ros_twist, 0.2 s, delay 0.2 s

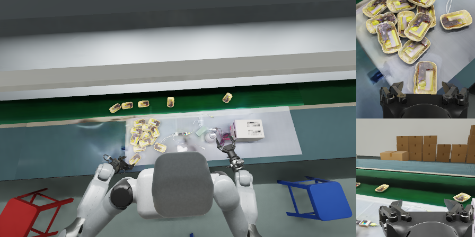R 295 -346 204, 93 24 -28, 25 -97 1, 89. L 181 328 76, 32 -27 -91, -64 -77 0, 83. Camera 53 -32 1374, 32 -1 -95, -6 -100 -1

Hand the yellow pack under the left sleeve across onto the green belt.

right_twist: {linear: {x: 0.000, y: 0.000, z: 0.000}, angular: {x: 0.00, y: 0.00, z: 0.00}}
right_gripper: {position: 0.089}
left_twist: {linear: {x: -0.003, y: -0.003, z: -0.021}, angular: {x: 0.09, y: 0.09, z: -0.10}}
left_gripper: {position: 0.082}
